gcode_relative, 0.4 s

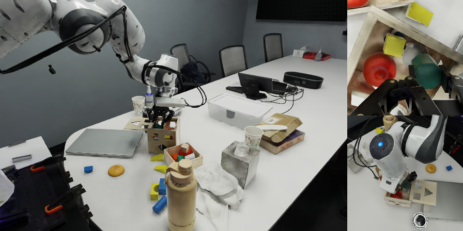R 649 109 131, -19 7 -98, -91 36 21, 38. Camera 126 -650 646, 57 69 -44, 77 -64 -1

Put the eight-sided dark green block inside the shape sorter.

G91 G1 X-0.1 Y0.0 Z-12.6 A0.0 B0.0 C0.0 S0.2
